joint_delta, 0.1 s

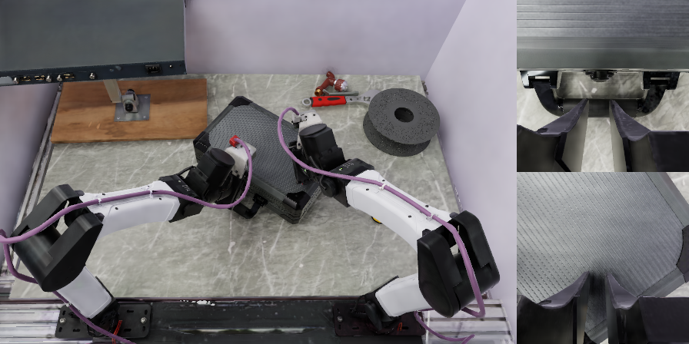R joints 30 81 51 -14 9 8, 334 -138 118, 70 22 -68, 30 -95 1, 15. L joints -46 93 51 -1 -7 -7, 296 25 70, 59 -44 -68, -59 -81 1, 22. Camera -180 -10 958, 51 -3 -86, -1 -100 2

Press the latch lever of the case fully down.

R498504499481489500499 L501512499507500501487
